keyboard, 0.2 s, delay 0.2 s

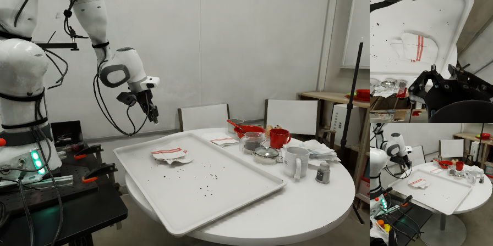R -156 289 1020, 23 94 24, -59 -6 80, 46. Camera 451, -1 29 96, 100 3 0

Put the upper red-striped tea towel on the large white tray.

-
